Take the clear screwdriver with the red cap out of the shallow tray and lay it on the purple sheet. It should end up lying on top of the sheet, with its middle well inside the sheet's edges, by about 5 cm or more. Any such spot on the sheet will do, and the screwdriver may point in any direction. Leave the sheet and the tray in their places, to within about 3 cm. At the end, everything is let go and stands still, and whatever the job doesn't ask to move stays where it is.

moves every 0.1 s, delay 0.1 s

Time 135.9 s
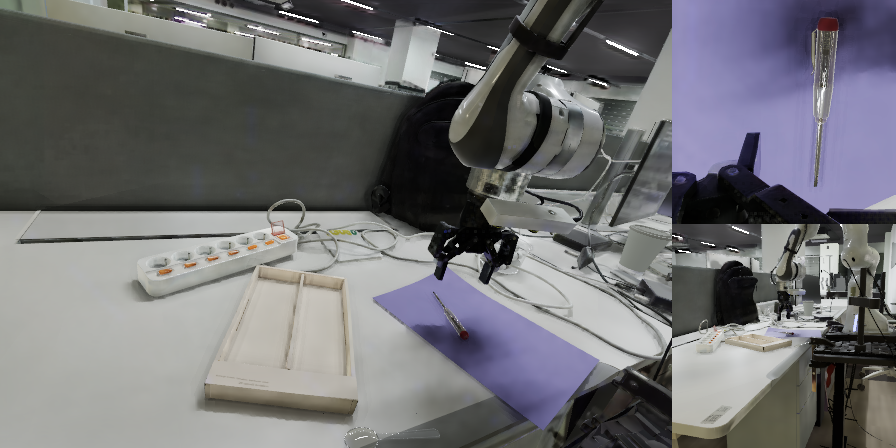C521 R571567382499600500401499486088e576417303

R502472484
R502486485498502498500
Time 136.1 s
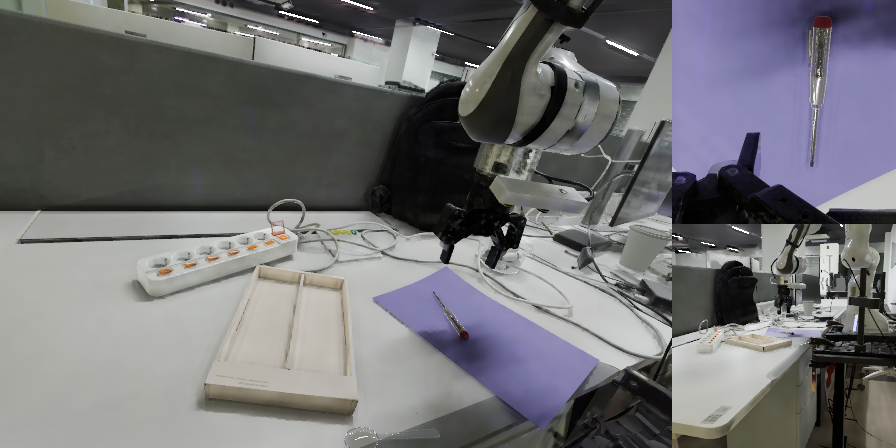C521 R571564382499600501401499486088e576416300

R502494487498502498500
R501497488497502498500
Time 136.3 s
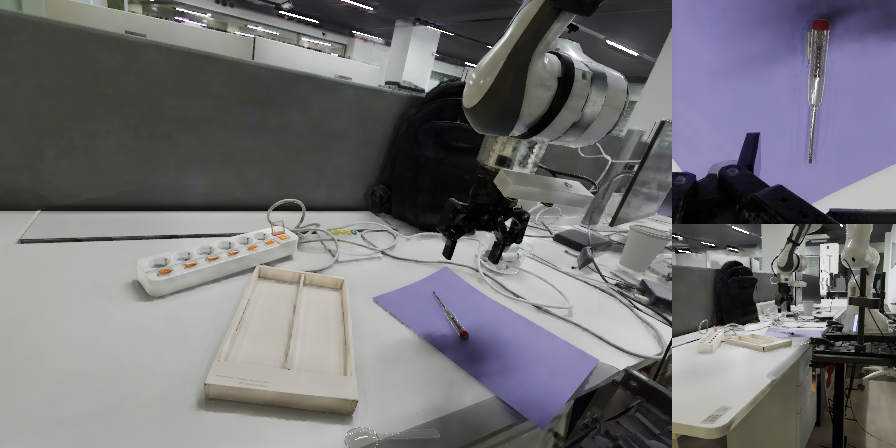C521 R571563381499600501401499485088e576415298

R501496490497502499500
R501496491498503499500
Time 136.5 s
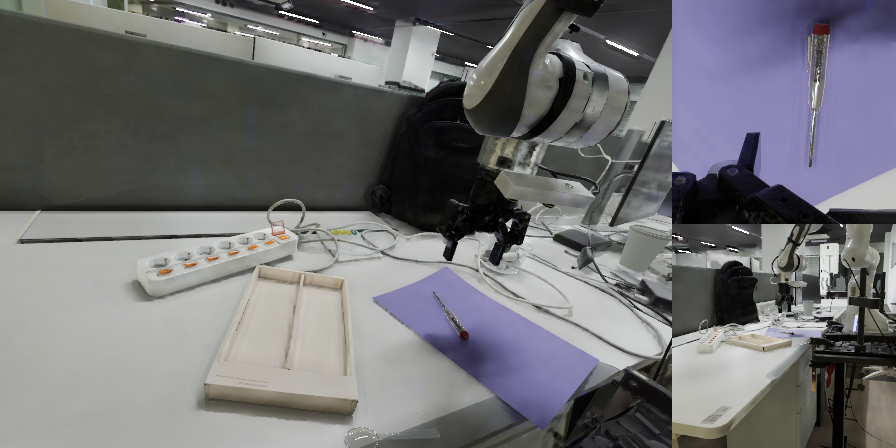C521 R571563380499600500401499485088e576415298

R501495493
R500495494
